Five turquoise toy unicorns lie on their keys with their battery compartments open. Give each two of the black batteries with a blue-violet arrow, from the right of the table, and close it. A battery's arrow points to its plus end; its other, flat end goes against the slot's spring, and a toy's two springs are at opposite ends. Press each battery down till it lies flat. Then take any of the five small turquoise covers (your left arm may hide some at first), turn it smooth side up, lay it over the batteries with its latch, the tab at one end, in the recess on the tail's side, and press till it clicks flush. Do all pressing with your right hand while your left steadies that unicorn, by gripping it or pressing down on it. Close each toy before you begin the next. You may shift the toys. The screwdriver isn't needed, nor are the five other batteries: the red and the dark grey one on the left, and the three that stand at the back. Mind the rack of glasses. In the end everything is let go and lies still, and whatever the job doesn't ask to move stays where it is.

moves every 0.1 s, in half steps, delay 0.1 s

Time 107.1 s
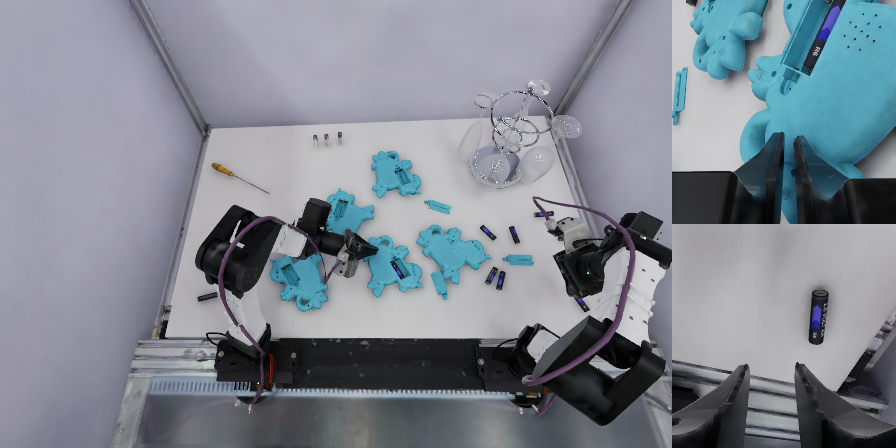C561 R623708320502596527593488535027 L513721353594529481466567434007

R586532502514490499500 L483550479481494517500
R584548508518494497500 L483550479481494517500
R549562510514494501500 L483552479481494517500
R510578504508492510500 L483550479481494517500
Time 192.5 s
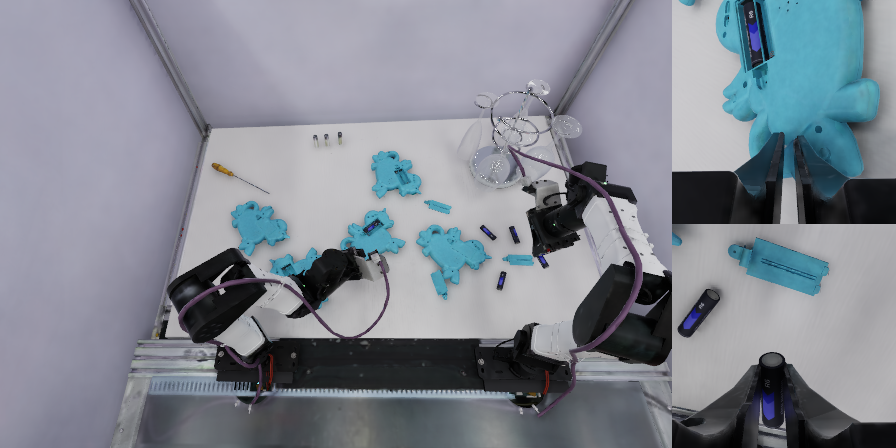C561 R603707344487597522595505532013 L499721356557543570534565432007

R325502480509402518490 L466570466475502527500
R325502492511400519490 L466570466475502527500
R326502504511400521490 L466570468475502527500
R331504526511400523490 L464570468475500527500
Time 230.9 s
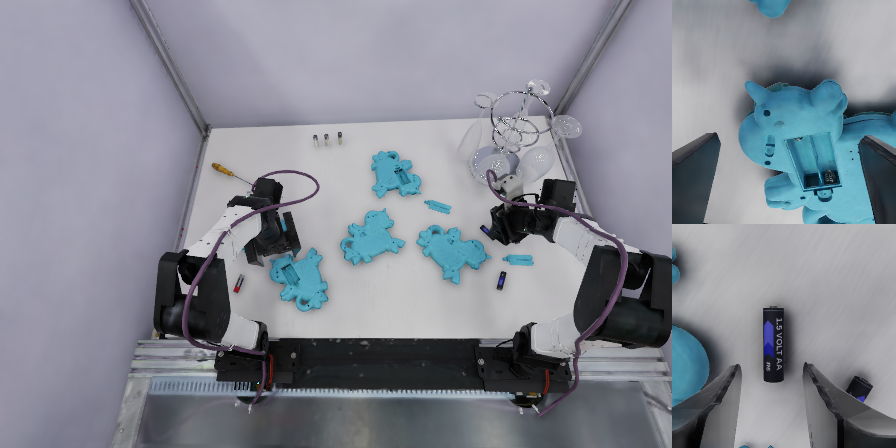C561 R591720368460573555582500558036 L447721350492598520595502530081

L505540520508500500500
L505540518
L505540514
L505528514
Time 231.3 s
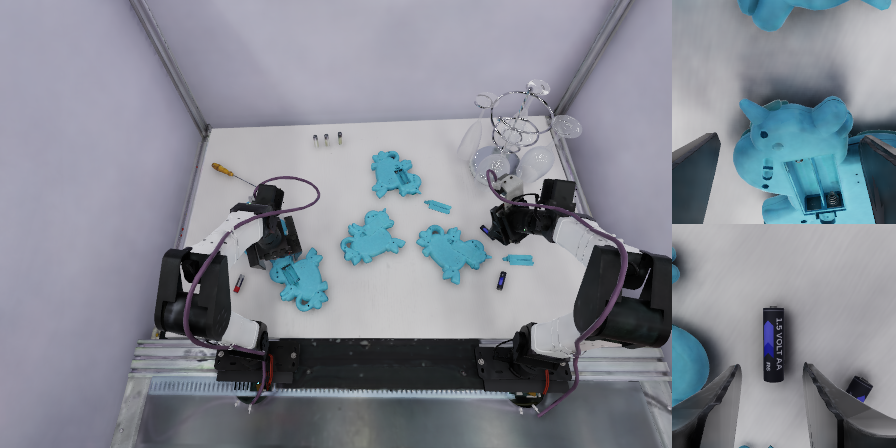C561 R591720368460573555582501558036 L447726350493597521595501530081

L505520514
L505512512
L504512510
L504512506
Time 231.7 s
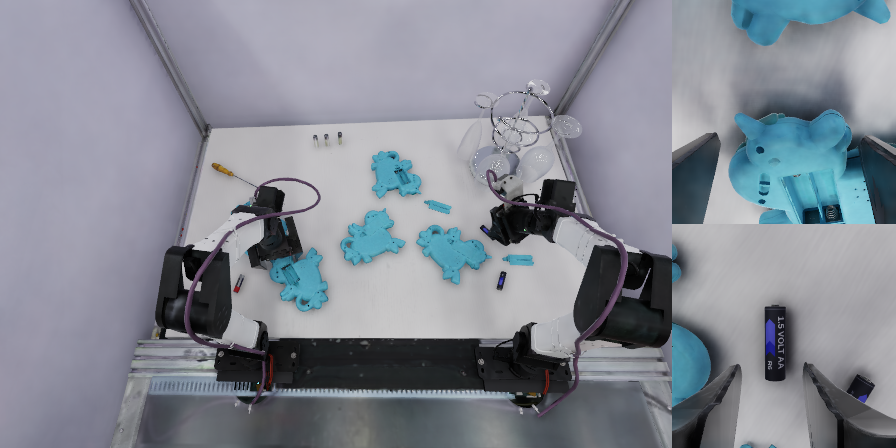C561 R590720367460573555582501558036 L448727351493597523595500530081

L504512506
L502510504
L502506502
hold
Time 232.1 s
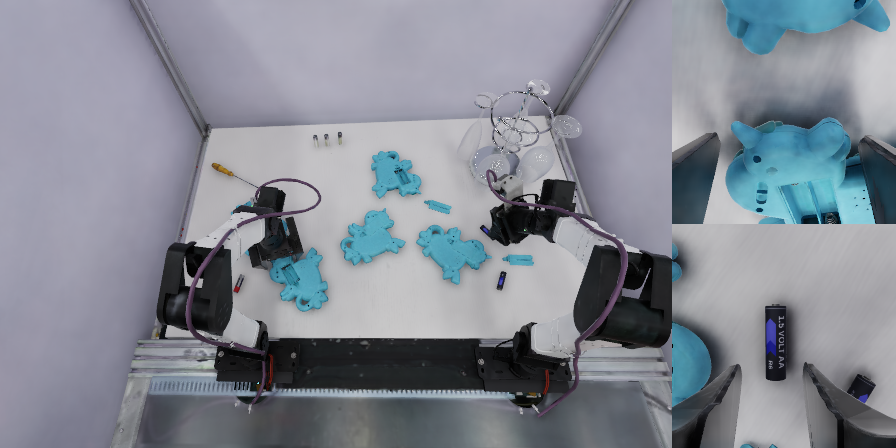C561 R590720367460573555582501558036 L448729352493597523596500530081

hold
hold
hold
hold
L498500500498498502460
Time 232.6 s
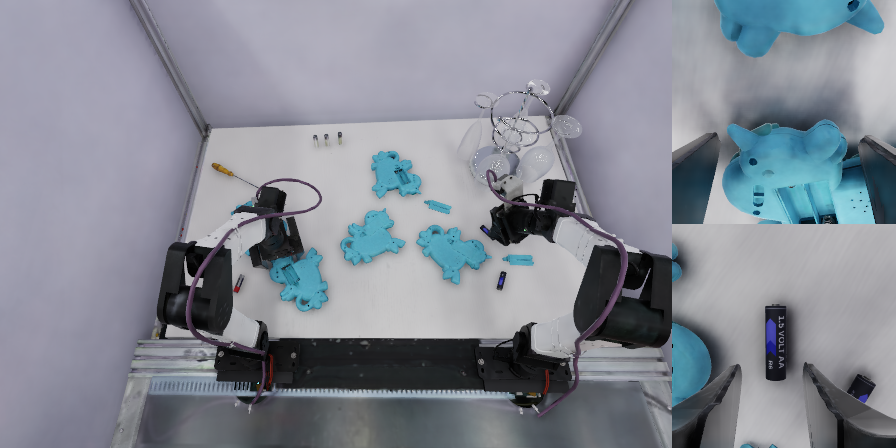C561 R590720367460573555582501558036 L448729352493597523596500529081

L498500500498498502460
L498500500498498502460
L498500500500500502460
L498500500500500502460
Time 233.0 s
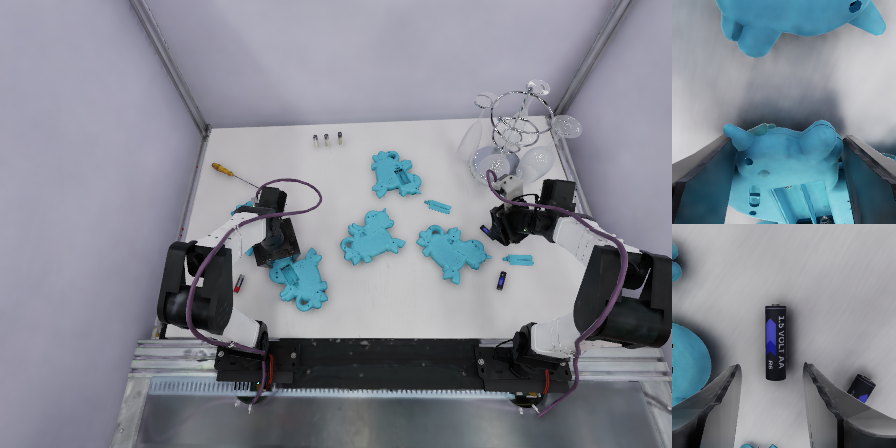C561 R590720367460573555582501558036 L448729352493597523595500530061

L498498500500500502460
L495478488494500502490
L495456478490498502490
L507426478490494502490
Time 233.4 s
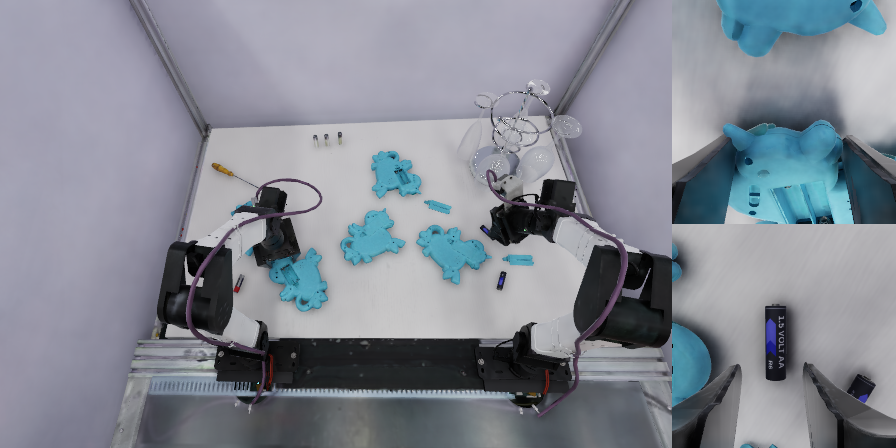C561 R590720367460573555582501558036 L448729351492597522595502531060

L523398485494492498490
L564392497502490496490
L592400496504488494490
L615434486502488494490
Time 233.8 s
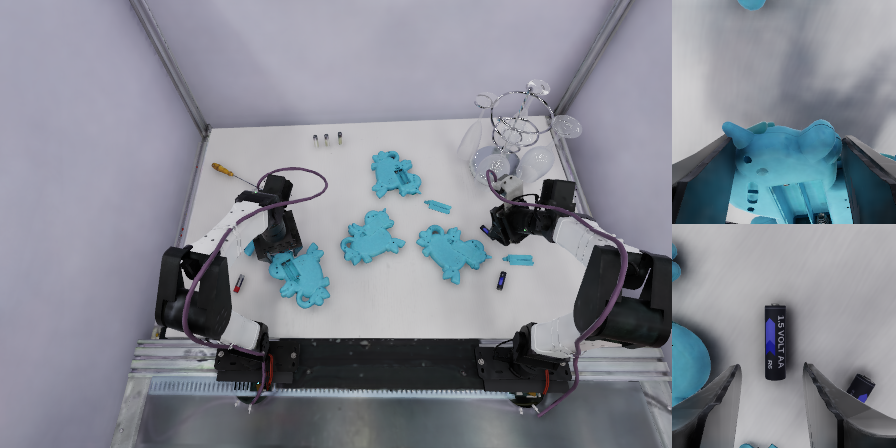C561 R591720367460574555582501558036 L453717351489597520595504531060

L623460482500486494490
L625482480498484496490
L627490482496484496490
L635486483500484496490
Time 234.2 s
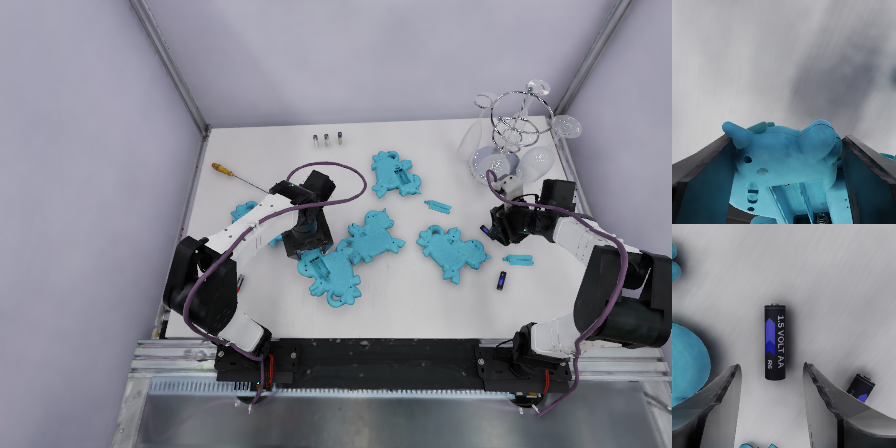C561 R591720367460574555582501558036 L472712349490597520595504531060

L640482487502486496490
L642484489504488496490
L638488491504488494490
L620502492504490494490
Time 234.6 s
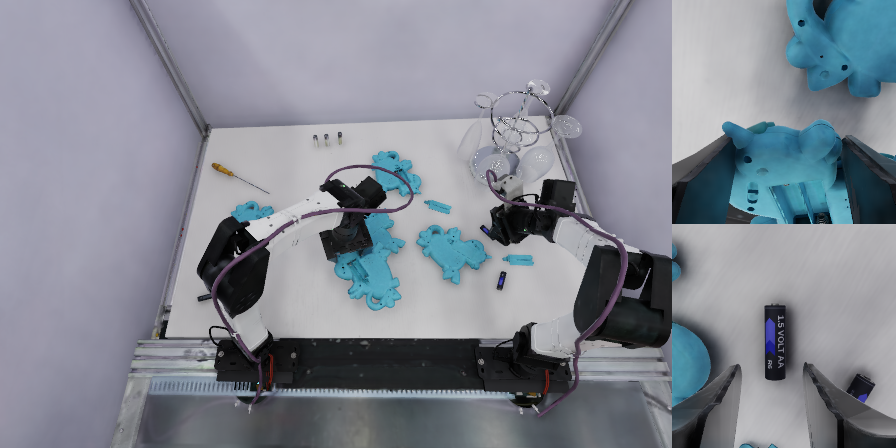C561 R591720367460574555582501558036 L496712347490597521595503531060

L606512493504492494490
L566524493502494498490
L540530496
L518516501502494496490
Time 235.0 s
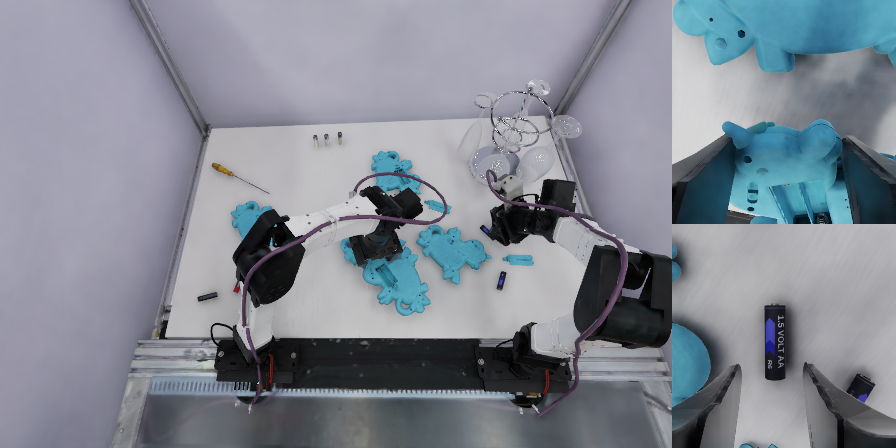C561 R591720367460574555582501558036 L511717345489597521595504531060

L510502504502496496490
L504496504
L502496502
L500496502
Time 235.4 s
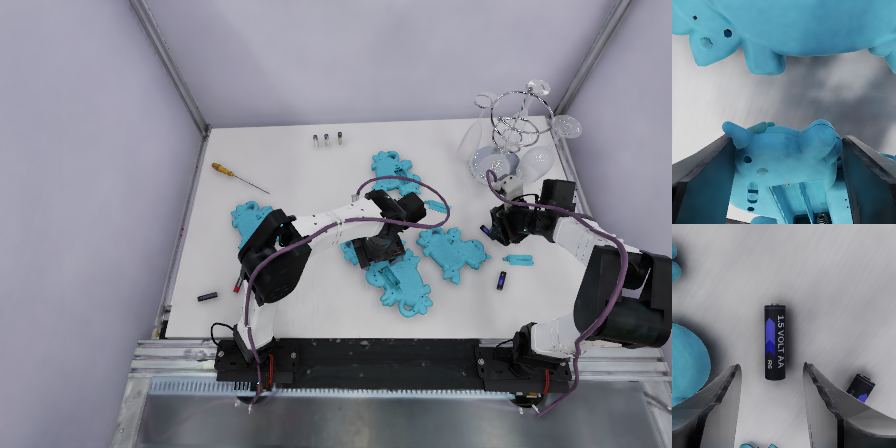C561 R591720367460574555582501558036 L512719345489597522594503533060

L502496502
L502496502
L502496500
L502496500
L504496498
L504496498
L504496500
L502496500
L504496500
L504496500
L502496500
L502496500
L502496500
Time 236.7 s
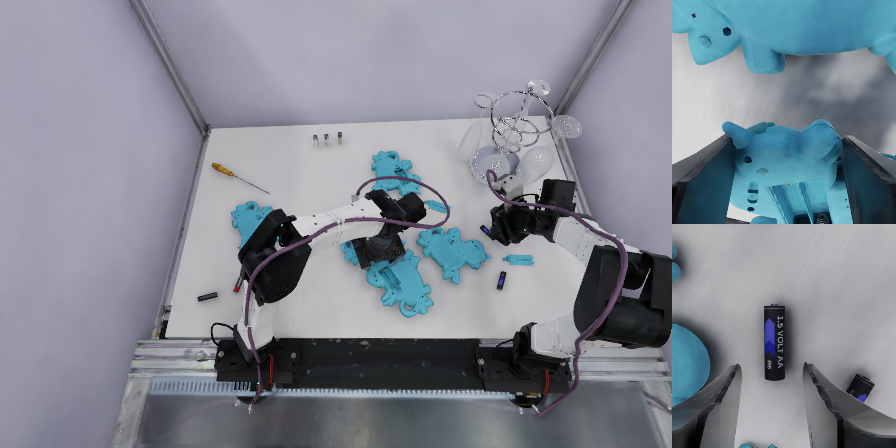C561 R591720367460574555582501558036 L512719345489597521594503533060

L502496502
hold
L502496502
L502496502
L500496502
L502496502
L500496502
L502516502
L502536502
L500550500
L494564496
L490566492
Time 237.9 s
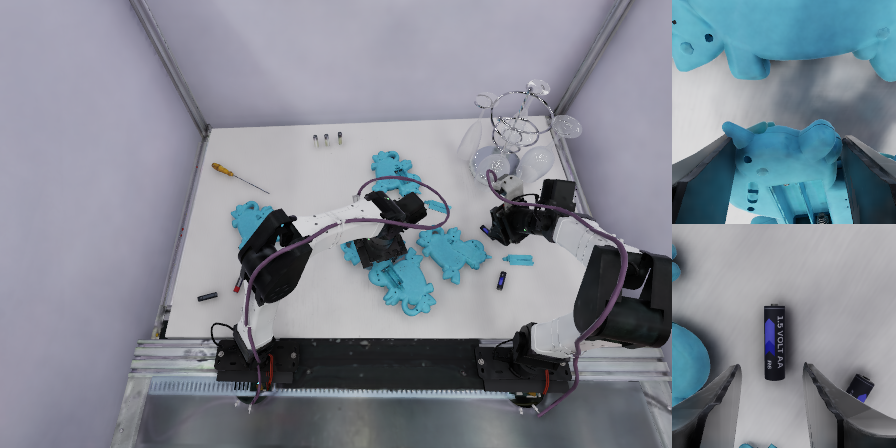C561 R591720367460574555582501558036 L514720346492597523594500533060

L492564494
L492554494
L488546493496500504490
L486536491496500506515
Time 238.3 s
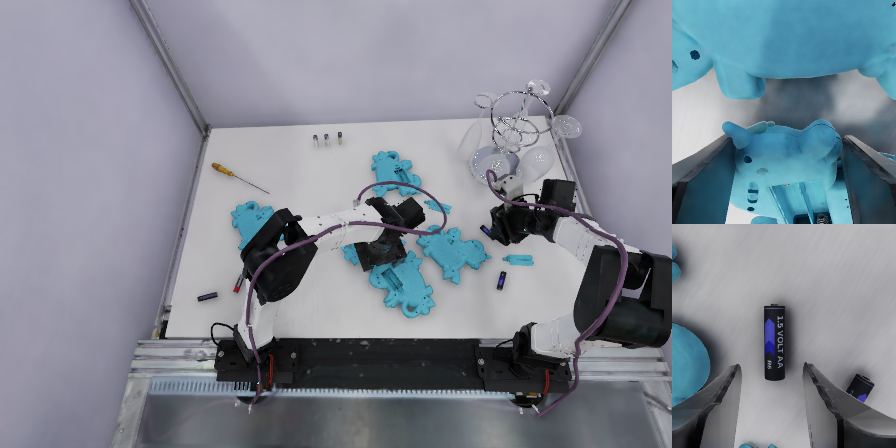C561 R591720367460574555582501558036 L514725346493597524594499533060

L486528491496500506515
L486522491496500506514
L486518491496500506500
L484506491496500508500
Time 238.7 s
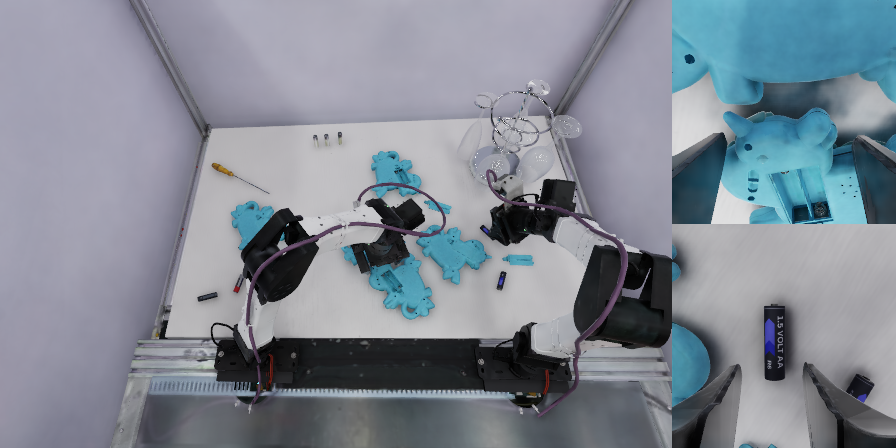C561 R591720367460574555582501558036 L514726346494597524594498533074

L484494491496500508500
L484476491496500508500
L488460493496500506500
L488452493496500506500
L484450491496500506500
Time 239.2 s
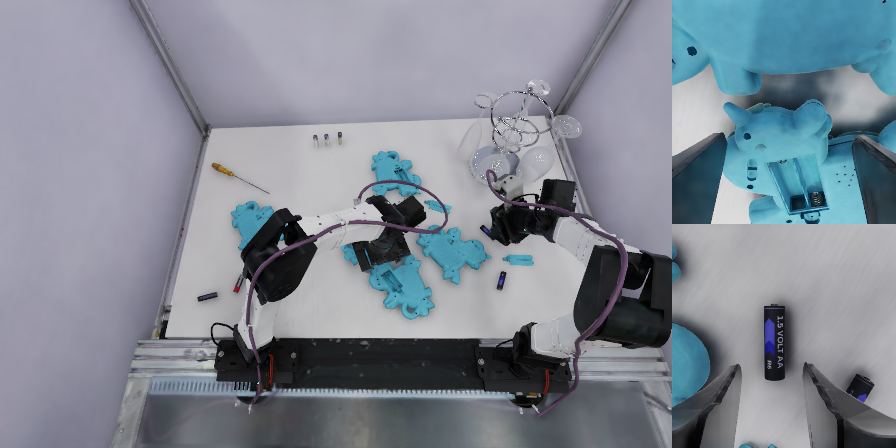C561 R591720367460574555582501558036 L515723346493597523594499533074

L498446498520506495500
L510444504541514484500
L521436489569522469500
L531436474586528458500
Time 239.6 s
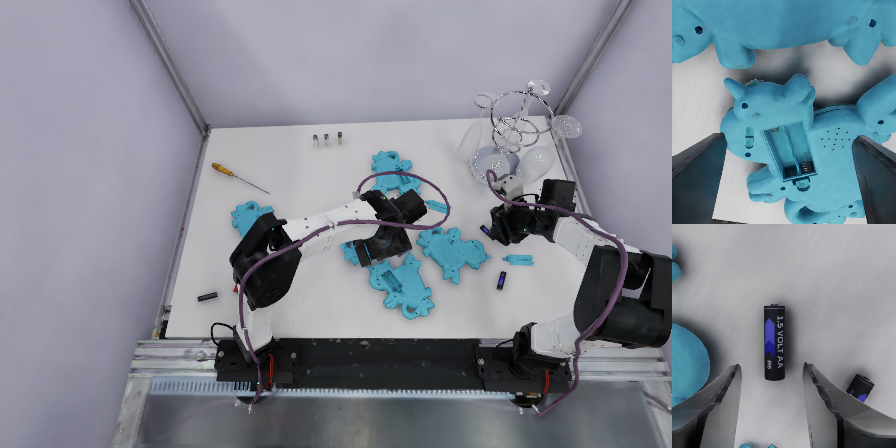C561 R591720367460574555582501558036 L516714346500595532595490530074

L532444462592526449460
L536446466591520441460
L535454472583510438460
L533456472575504434474
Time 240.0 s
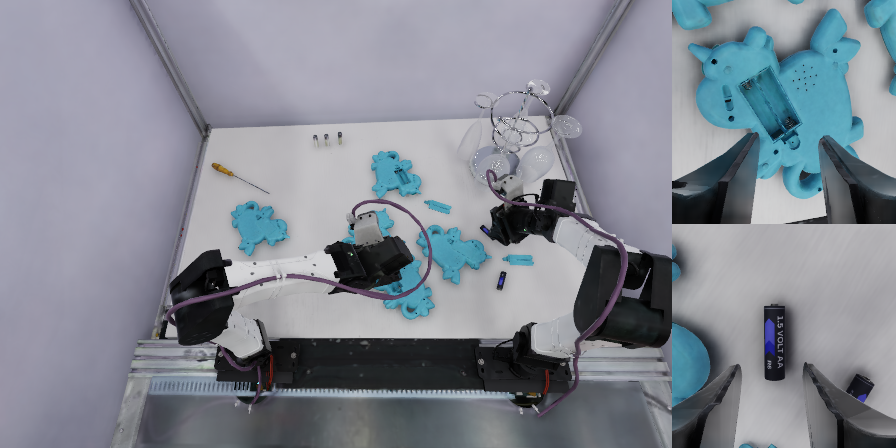C561 R591720367460574555582501558036 L518707334529574561592460504033

L529466475561498437478
L523474477551496439490
L515486485540494448500
L508496492532492456500
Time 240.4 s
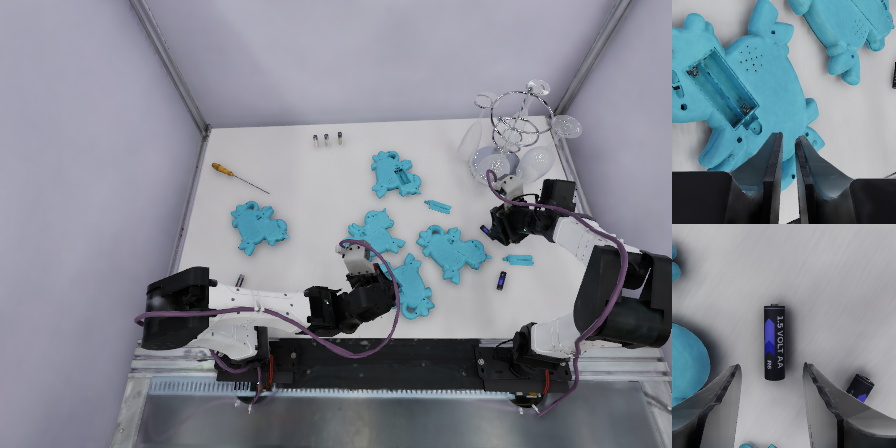C561 R591720367460574555582501558036 L521706326550546573578439485008

L504502498524492465500
L500510500519492473500
L496512502515494477500
L492510504513494479500
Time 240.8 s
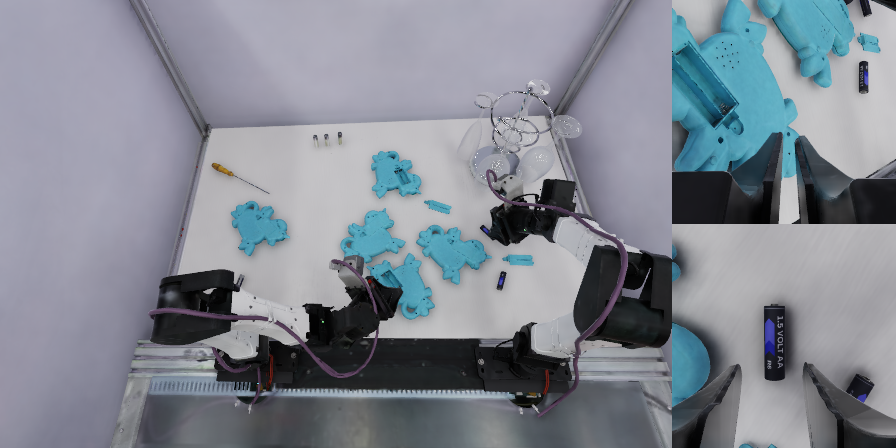C561 R591720367460574555582501558036 L523708324556531577567429479008

L488530505511494489500
L482550503510494500500
L482542503508496504500
L482526503506496502500
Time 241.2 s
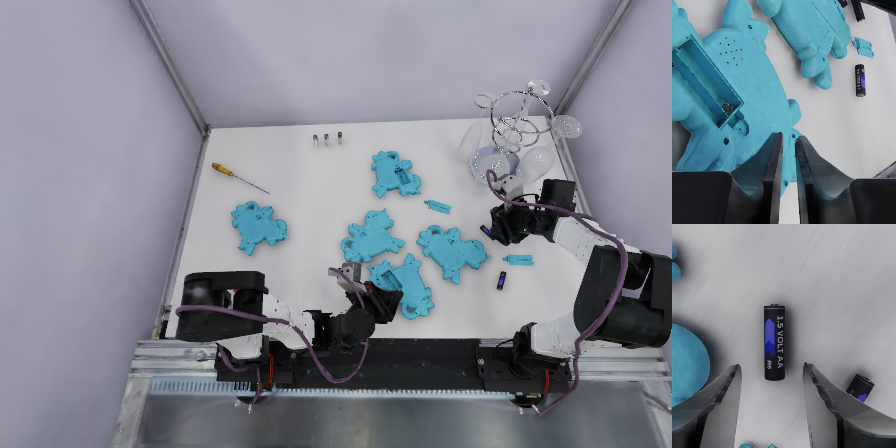C561 R591720367460574555582501558036 L523713324557526578564427478008

L484504505506496500500
L484504505506496500500
L480512505506496504500
L480512505504496506500
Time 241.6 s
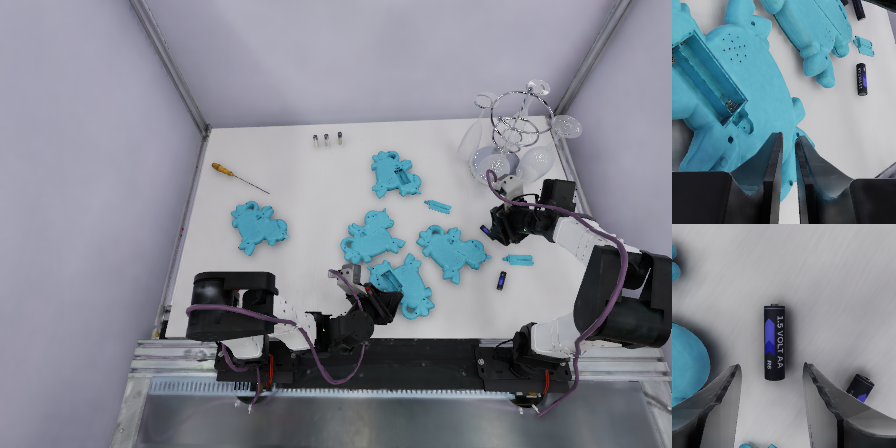C561 R591720367460574555582501558036 L523713324557524578563425477008

L482516503504496506500
L490510502502496506500
L494508500
L496504500
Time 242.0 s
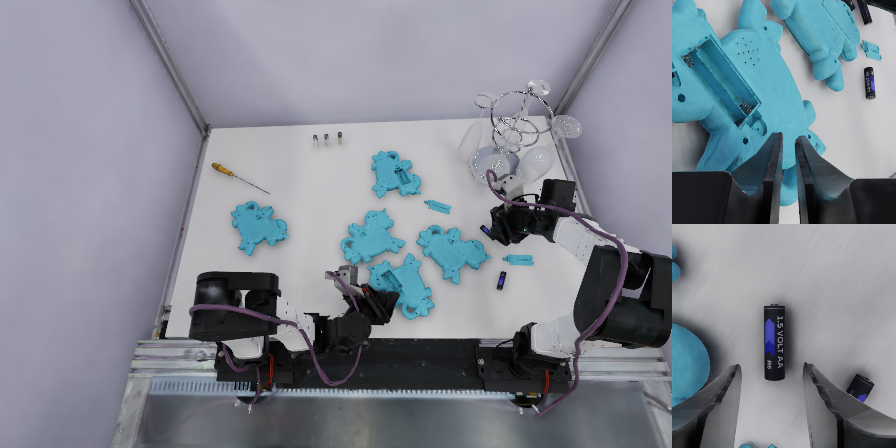C561 R591720367460574555582501558036 L521714324556524580564427477008

hold
hold
L500504500
hold
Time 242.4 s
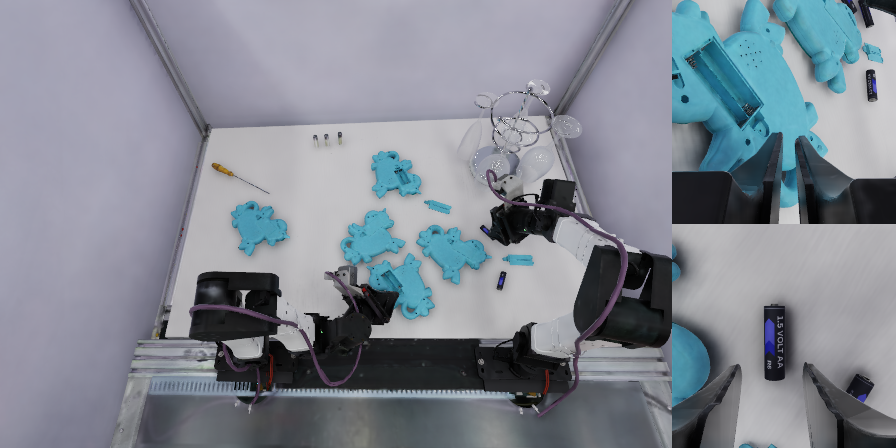C561 R591720367460574555582501558036 L521714324555523580565427477008

hold
hold
hold
hold
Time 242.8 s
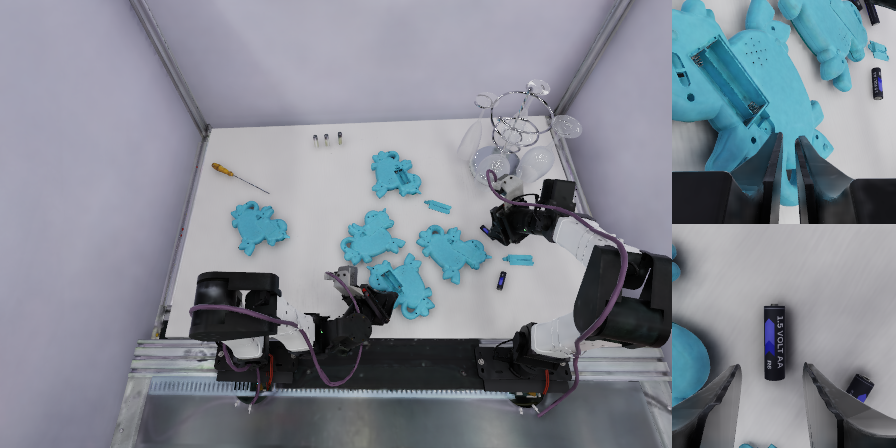C561 R591720367460574555582501558036 L520715324554524580566428477008

L502496500
L502496500
L504496500
L504496498
L504496498
L504496498
L502496500
R500514500 L506510500500502502500
R500526502 L508522500500504506500
R500534502 L506532500500504510500
R498540496 L506534498498504510500
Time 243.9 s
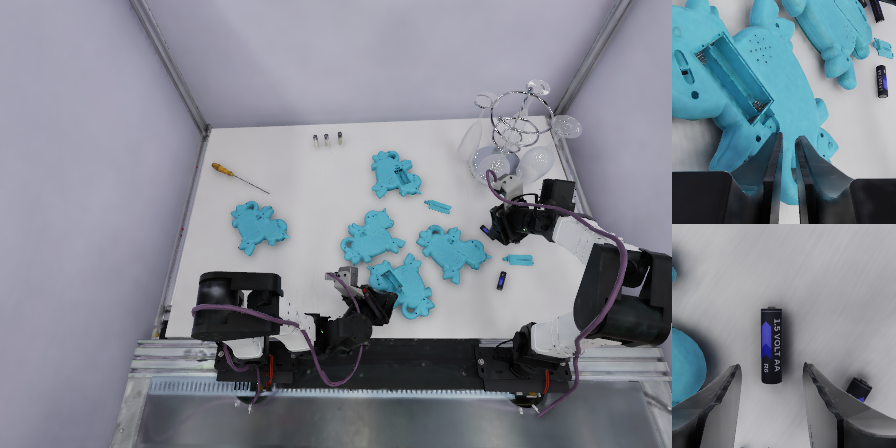C561 R591721368460573555582500558036 L520717324554526580567430477008

R498538492 L498536496499506516500
R497540486 L488542495499506522500
R495534486 L478556493499508530500
R495532484 L466570492500508538500
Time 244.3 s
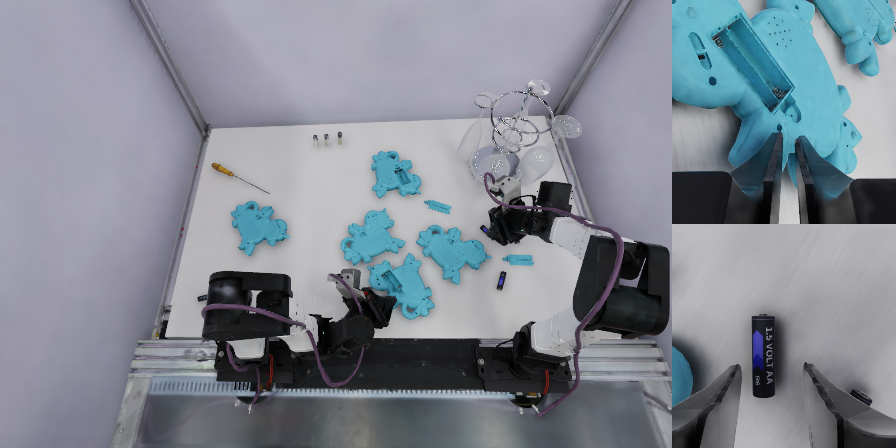C561 R591725370461573556582500558036 L520721323554529579570432477008

R495524484 L468568492500508538500
R495522484 L468568494500508538500
R495520482 L468566494500508536500
R495522482494500500500 L468564494500508536500
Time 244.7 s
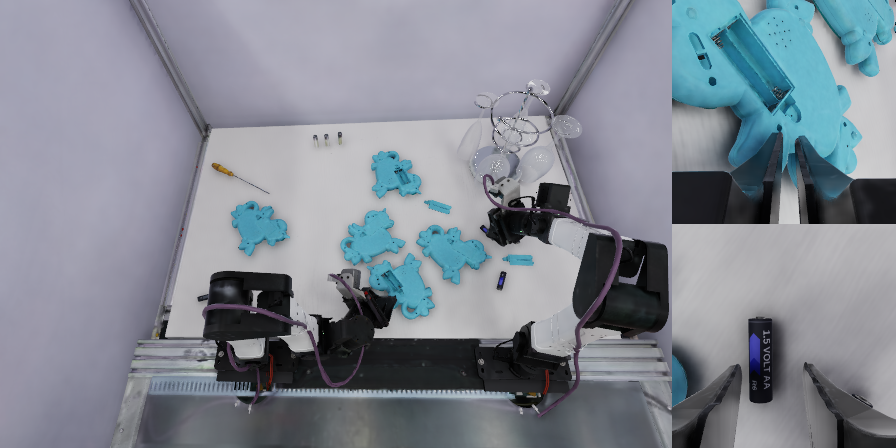C561 R591725370461572557582499558036 L520721323554529579570432476008

R495522480494500500500 L468564494500508536500
R495522480494500500500 L466564494500506536500
R497518482494500500500 L466564494500508536500
R500510490 L468564494500506536500
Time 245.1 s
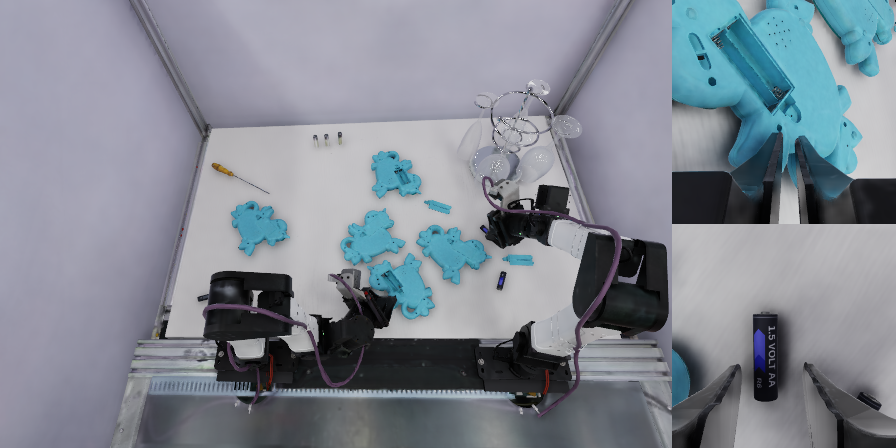C561 R591727369461573556582500558036 L520721323554529579570433476008

R500504496 L468564494500506536500
L466566494500506536500
L468566494498508536500
L468564494498508536500
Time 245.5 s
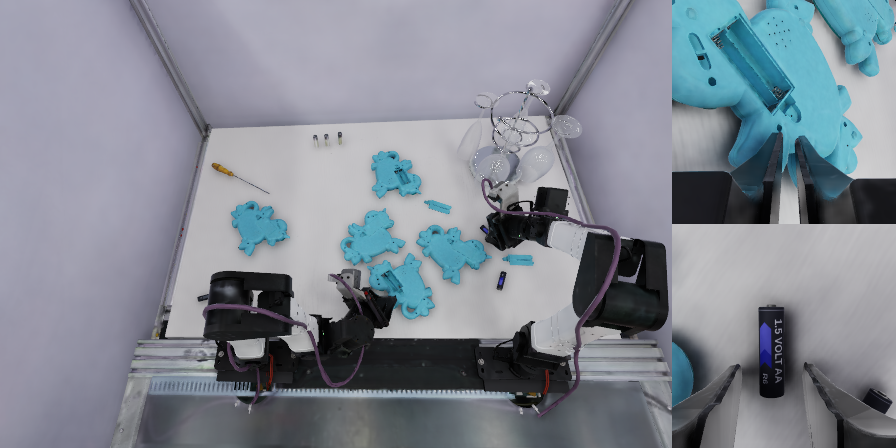C561 R591728368461574555582501558036 L520721323554529579570433476008

L466564494500506536500
L466564494500506536500
R500498500500500500464 L466564494500506536500
R500498500500500500464 L468564494500508536500
R500498500500500500477 L468566494498508536500
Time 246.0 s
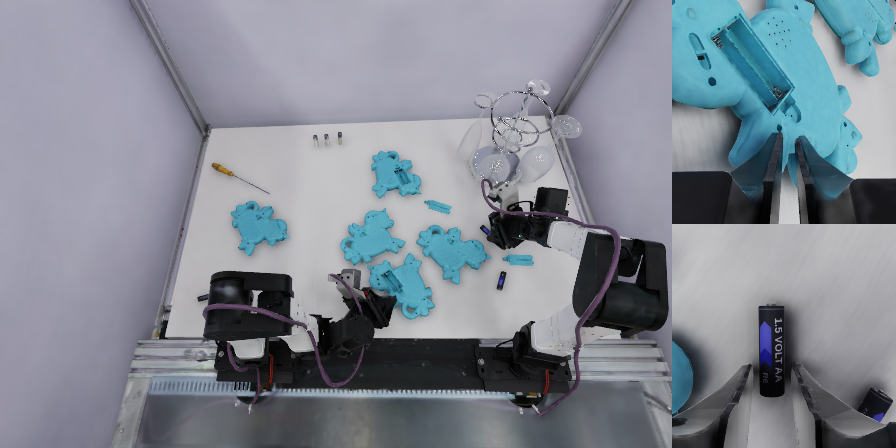C561 R591728368461574555582501557018 L520721323554529579570433476008

R500498500500500500488 L468564494500506536500
R500498500500500500488 L466564494500506536500
R500498502500500500488 L468564494500506536500
R497480488494500502490 L468564494498508536500
R495460476488502503490 L468564494498508536500
R484436469480504503490 L466566494500506536500
R477414473476508501490 L468564494500506536500
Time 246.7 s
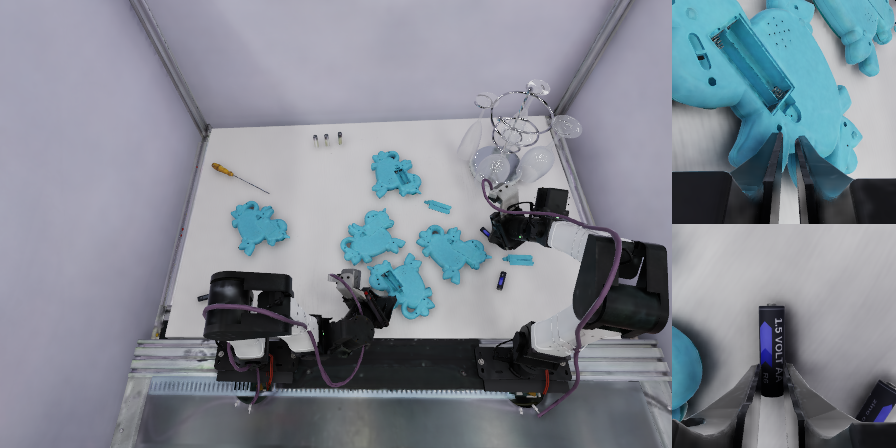C561 R590727365461576552582503557013 L520721323554529579570433476008

R440412469476510497490 L466564494500506536500
R404426453470512495490 L468566494498508536500
R372456430468512496490 L468566494498508536500
R368472428470516493490 L468564494500506536500
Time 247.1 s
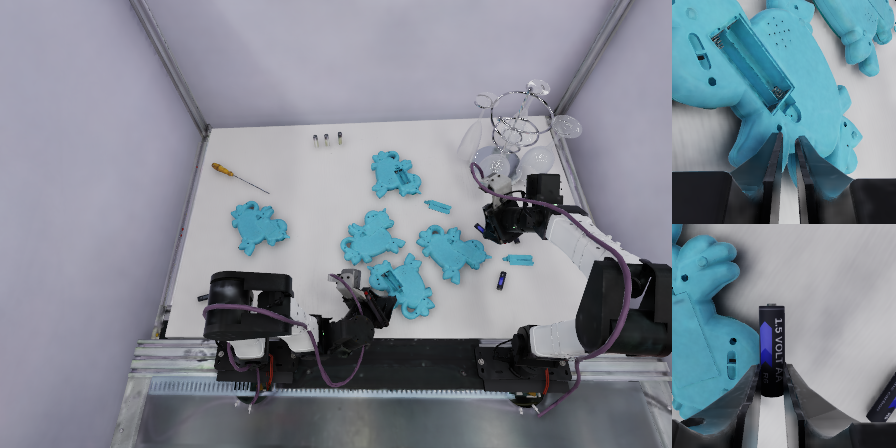C561 R580716361462581546582507557013 L520721323554529579570433476008

R370482430475520489490 L468564494500506536500
R373484434481522487490 L466564494500506536500
R375482442489522489490 L466564494498506536500
R379478450498522490490 L468566494498508536500
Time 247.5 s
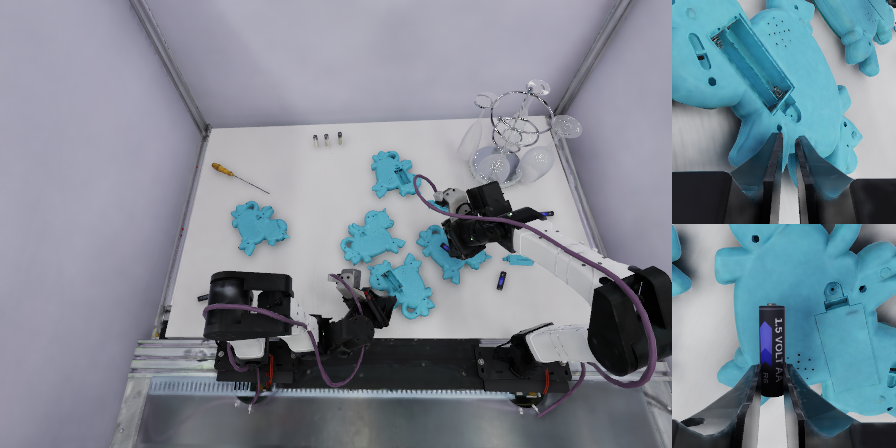C561 R557715348466588533581510557013 L520721323554529579570433476008

R384480458502522492490 L468566494498508536500
R386484460504520492490 L466564494500506536500
R392490465506518494490 L468564494500506536500
R398490471508516496490 L466564494500506536500
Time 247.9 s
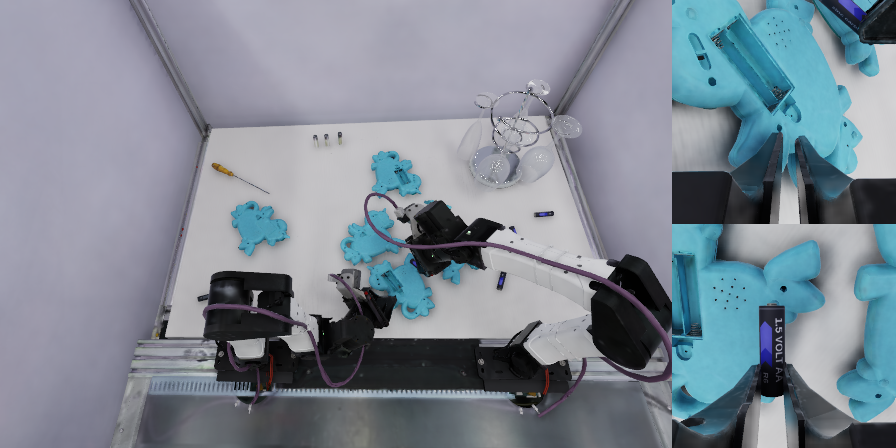C561 R537715338469590532582508557013 L520721323554529579570433476008

R423500480508512498490 L468564494498508536500
R443510487508508498490 L468564494498508536500
R468504500508508500490 L466564494500506536500
R477496511508506502490 L468564494500506536500
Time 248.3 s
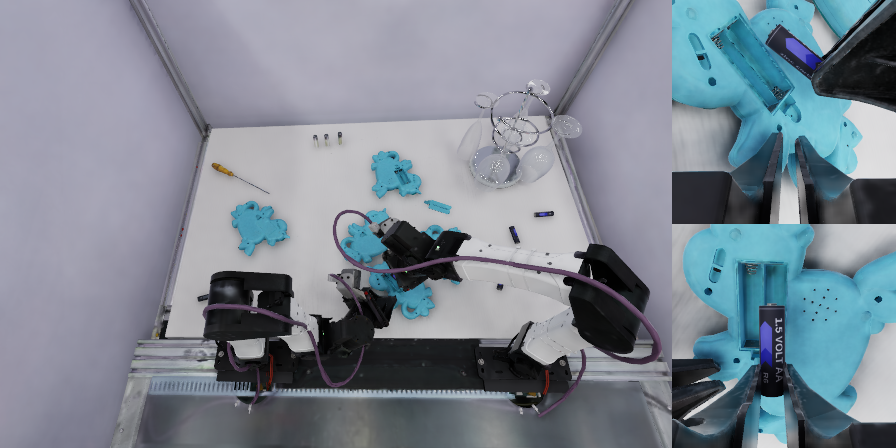C561 R526717331473591531582505556013 L520721323554529579570433476008

R483488517508506504490 L468564494500506536500
R485486517508506504490 L468564494498508536500
R485486517508504504490 L468564494498508536500
R485486517508504504490 L468564494500506536500
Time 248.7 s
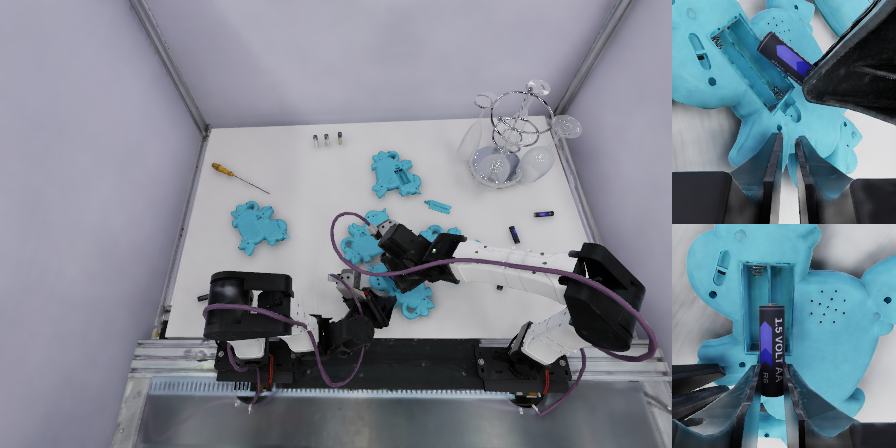C561 R525718331474591532583505555013 L520721323554529579570433476008

R485486515508502504490 L468564494500506536500
R487488511506502504490 L466564494500506536500
R490492506 L468564494498508536500
R496498502 L468566494498508536500
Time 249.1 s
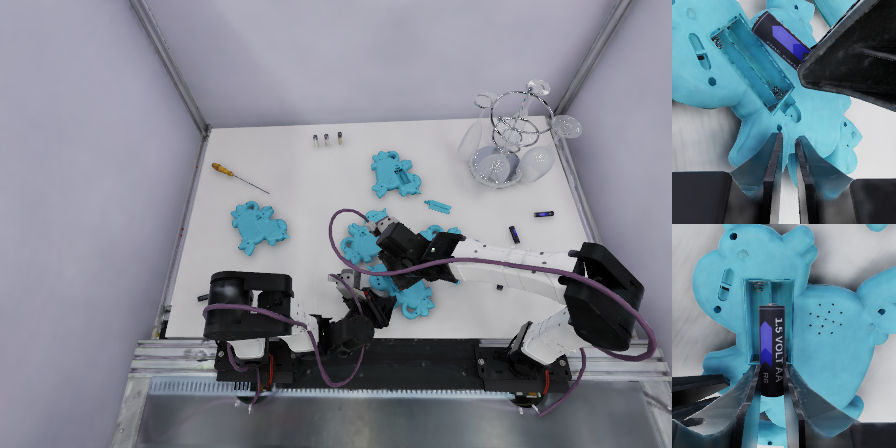C561 R524716333473589535584504554014 L520721323554529579570433476008

L466564494500506536500
L466564494500506536500
L466564494500506536500
R504512500498498496490 L468564494498506536500
R506522502496496492490 L468564494498508536500
R508530502494496490490 L468564494498508536500
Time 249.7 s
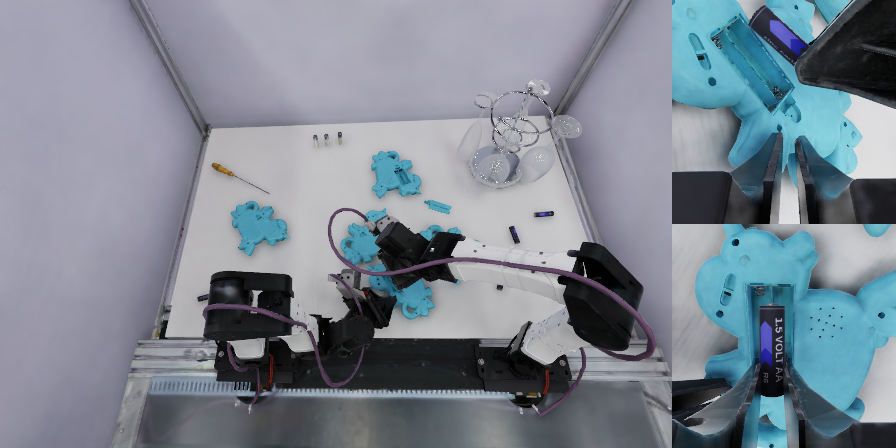C561 R523717333473590536584504554014 L520721323554529579570433476008

R508530500494496490490 L466564494500506536500
R506520500496496494490 L466564494500506536500
R506514502496496496490 L466564494500506536500
R504508502 L466564494498508536500
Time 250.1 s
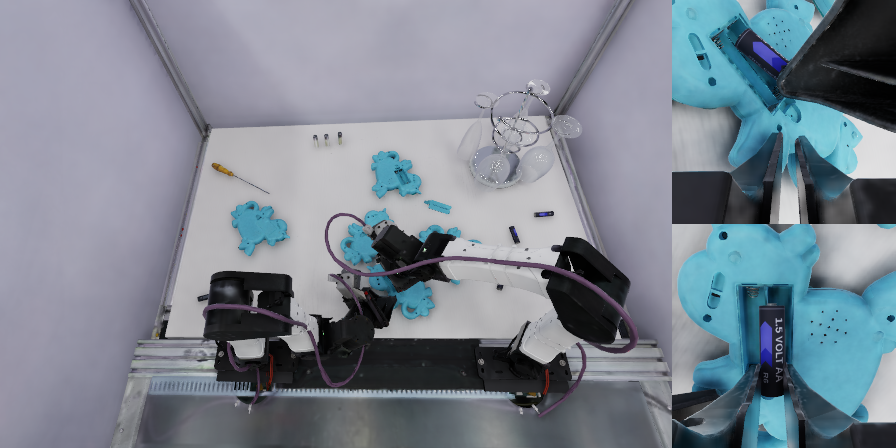C561 R524721333477592533584501554014 L520721323554529579570433476008

R506506502 L468566494498508536500
R504502502 L466564494500506536500
R504500502 L468564494500506536500
R504500502 L468564494500506536500
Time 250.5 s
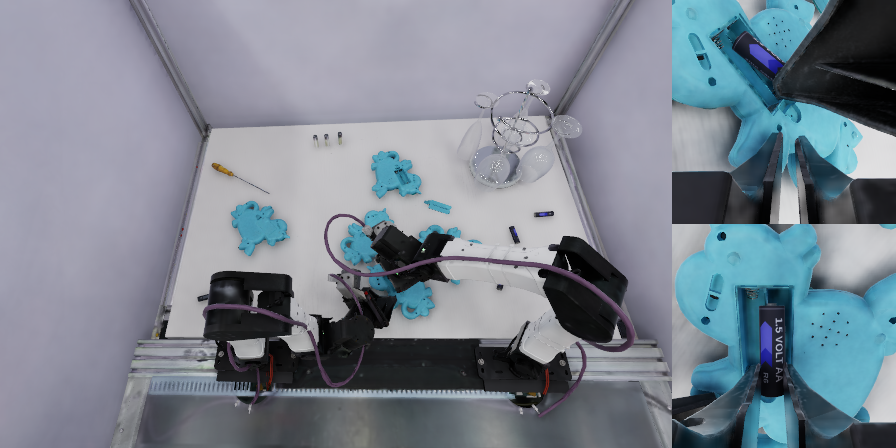C561 R524722333478592533584501554014 L520721323554529579570433476008

R504500502 L468564494498508536500
L468564494498508536500
L466564494500506536500
L466564494500506536500
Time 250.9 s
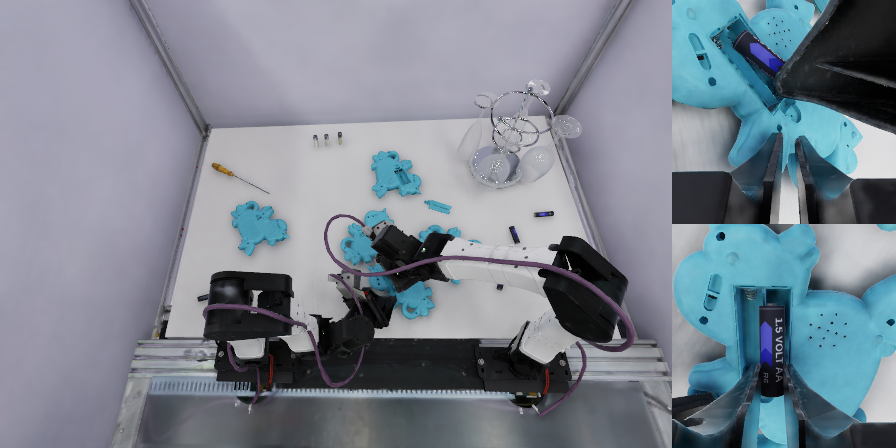C561 R524722333478592532583501555014 L520721323554529579570433476008

R492496508504500504490 L466564494500506536500
R483492521510502506490 L468564494498508536500
R475486531514504509490 L468564494498508536500
R472482537517504513490 L466564494500506536500
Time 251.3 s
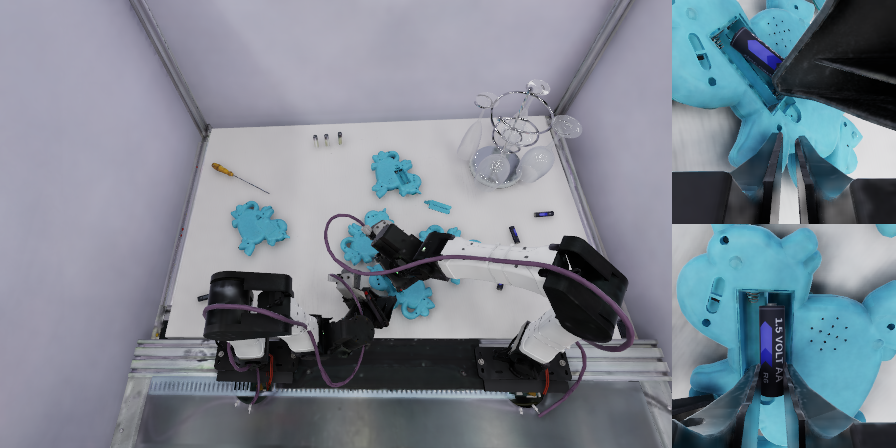C561 R523721334476591533583502556014 L520721323554529579570433476008

R478484533516506509490 L468564494500506536500
R483486529514506509490 L468564494498508536500
R491492520510504506514 L468566492498508536500
R499498512508504502508 L468564492498508536500
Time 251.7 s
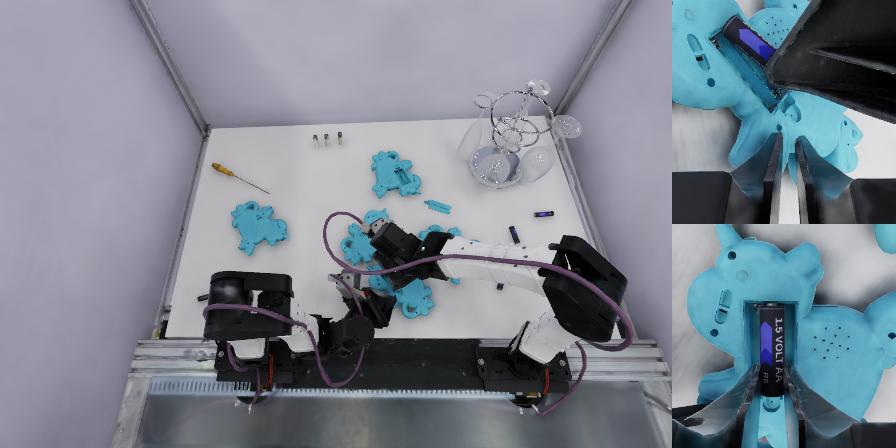C561 R522721334475591534583502556014 L520721324554528579570433476008

R500490510508504502507 L468564492498508536500
R508484502506502500500 L468564492498508536500
R508478500506502502500 L468564494498508534500
R508472500506502504500 L468564494498508534500
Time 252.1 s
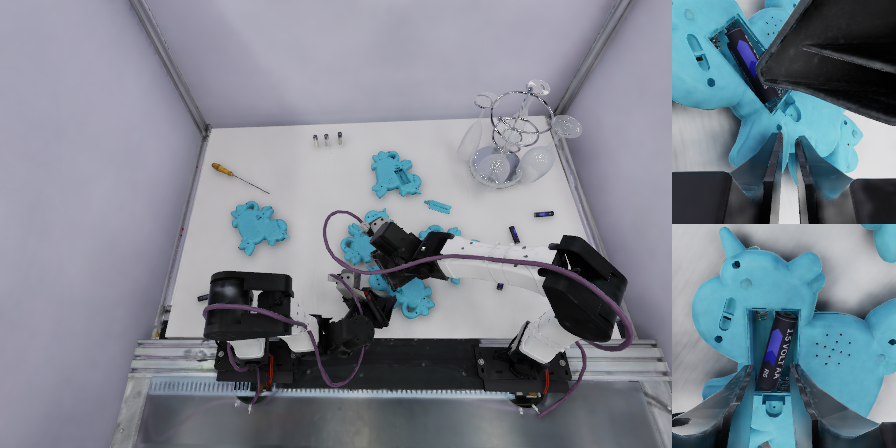C561 R521721335473590535583503556021 L520721324554529579570433476008

R508474500506502504500 L468564492498508534500
R510480500 L468564492498508534500
R510490498 L468564492498508534500
R512494497 L468564492498506534500
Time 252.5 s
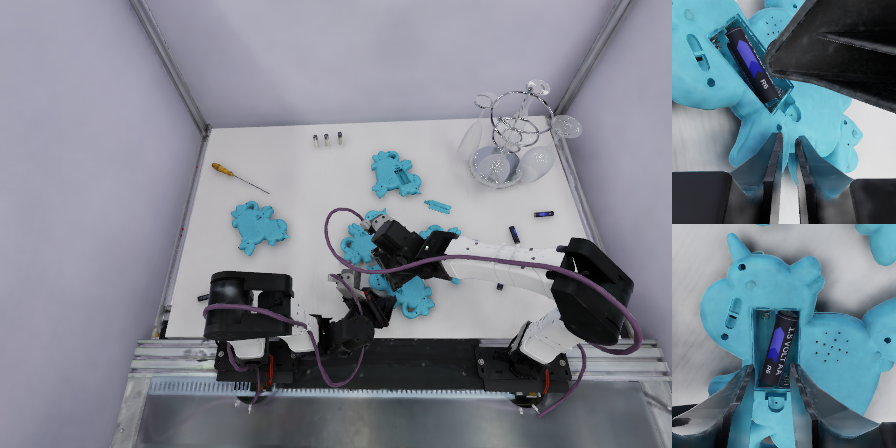C561 R521718336471588536583504556021 L520721324554528579570433476008

R512494497 L468564492498506534500
R512496497502502498486 L468564492498508534500
R512500497500502498486 L468564494498508534500
R514512495498502494490 L468564494498506534500
